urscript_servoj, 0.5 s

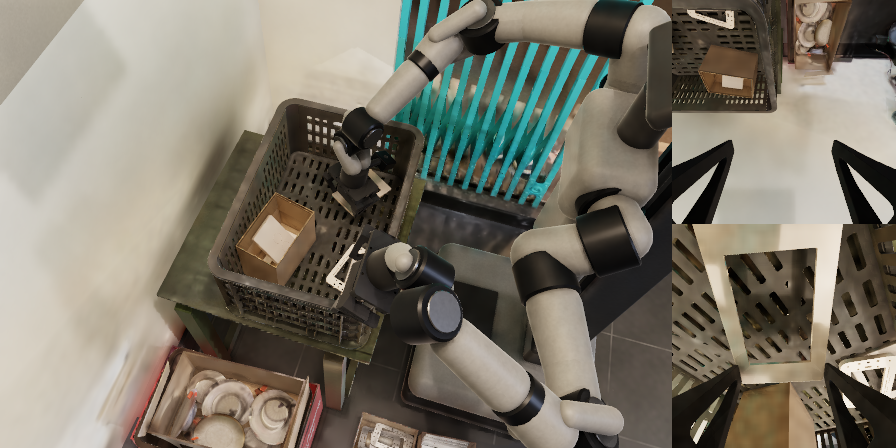R joints -71 12 -88 -72 -102 -56 -3, 437 -15 614, 11 5 -99, -81 58 -6, 74. L joints 34 88 90 -120 18 -78 -92, 347 316 925, 55 -2 -84, 2 100 -1, 89. Camera 265 661 1702, 14 -49 -86, -96 -29 0
servoj([-1.2328, 0.2046, -1.5277, -1.2521, -1.7817, -0.9757, -0.0595]) # right
rq_move(44) # right
servoj([0.5887, 1.5443, 1.5676, -2.0943, 0.3118, -1.3640, -1.6122]) # left
rq_move(2) # left

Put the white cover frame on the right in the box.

servoj([-1.3435, 0.4751, -1.4605, -1.6821, -1.2658, -0.5674, -0.7862]) # right
rq_move(161) # right
